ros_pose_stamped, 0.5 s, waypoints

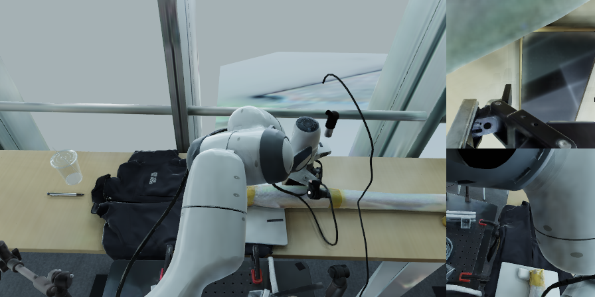R 694 -299 21, 21 -12 -97, 48 88 0, 89. Camera -135 -38 978, 71 4 -70, 5 -100 0
pose: {position: {x: 0.6936, y: -0.2986, z: 0.0207}, orientation: {x: 0.245, y: 0.962, z: -0.030, w: 0.118}}
gripper: {position: 0.0890}

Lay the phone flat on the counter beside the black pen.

pose: {position: {x: 0.7065, y: -0.3030, z: 0.0055}, orientation: {x: 0.254, y: 0.958, z: -0.034, w: 0.133}}
